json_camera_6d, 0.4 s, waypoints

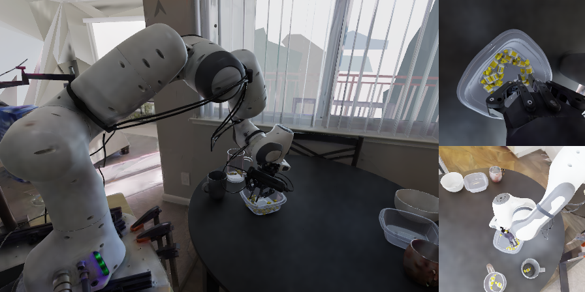R 151 225 983, -25 84 47, -87 -42 28, 25. Camera 611, 1 -92 -38
{"arm": {"position": [0.151, 0.225, 0.983], "rotation": [-0.429, 0.342, -0.836, -0.867, -0.416, 0.275], "gripper": 0.025}}

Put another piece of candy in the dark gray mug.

{"arm": {"position": [0.157, 0.232, 0.988], "rotation": [-0.430, 0.345, -0.834, -0.871, -0.403, 0.282], "gripper": 0.025}}
